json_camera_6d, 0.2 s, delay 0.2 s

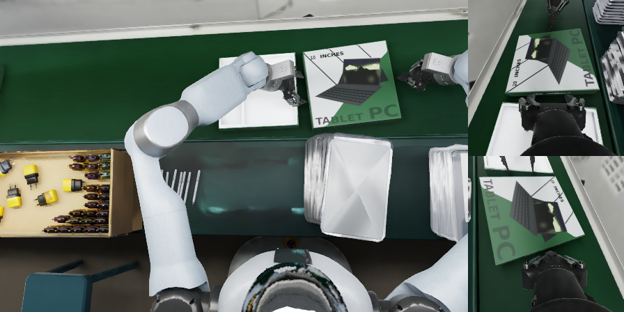R 527 -247 1176, -21 -11 97, 22 -97 -6, 0. L 231 -218 1212, 64 2 77, 9 99 -11, 81. Camera 1192, -14 -23 -96
{"right": {"position": [0.527, -0.247, 1.176], "rotation": [-0.952, -0.202, -0.229, 0.220, -0.974, -0.059], "gripper": 0.000}, "left": {"position": [0.231, -0.218, 1.212], "rotation": [0.767, -0.138, -0.627, 0.092, 0.990, -0.106], "gripper": 0.081}}

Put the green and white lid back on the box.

{"right": {"position": [0.513, -0.243, 1.191], "rotation": [-0.952, -0.201, -0.229, 0.220, -0.974, -0.060], "gripper": 0.000}, "left": {"position": [0.248, -0.214, 1.226], "rotation": [0.768, -0.140, -0.625, 0.094, 0.990, -0.107], "gripper": 0.082}}
